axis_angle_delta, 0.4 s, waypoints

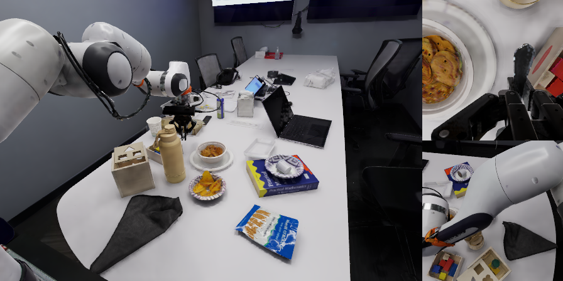R 741 104 124, -11 1 -99, -31 95 4, 12. Camera 22 -399 620, 77 38 -52, 41 -91 -6

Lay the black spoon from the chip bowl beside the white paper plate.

position: -0.4 0.2 -4.4; rotation: -0.26 0.78 -0.57 0.8; gripper: 0.0
